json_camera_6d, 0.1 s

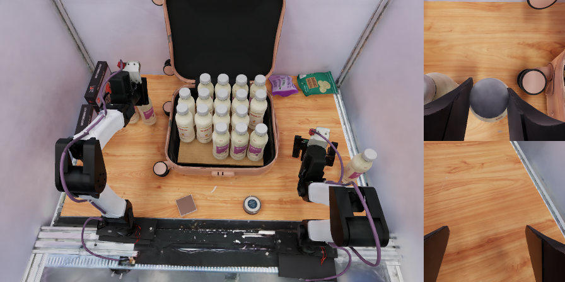R 386 20 995, 41 -64 66, 91 19 -37, 87. L -274 -186 1028, 5 -54 84, 100 4 -3, 39. Camera 961, -2 -51 -86
{"right": {"position": [0.386, 0.020, 0.995], "rotation": [-0.109, -0.747, -0.656, 0.908, 0.194, -0.372], "gripper": 0.087}, "left": {"position": [-0.274, -0.186, 1.028], "rotation": [0.019, -0.842, -0.539, 0.999, 0.042, -0.031], "gripper": 0.039}}

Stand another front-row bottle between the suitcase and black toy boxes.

{"right": {"position": [0.386, 0.020, 0.995], "rotation": [-0.109, -0.746, -0.657, 0.908, 0.195, -0.372], "gripper": 0.087}, "left": {"position": [-0.274, -0.190, 1.029], "rotation": [0.015, -0.842, -0.540, 0.999, 0.041, -0.036], "gripper": 0.024}}
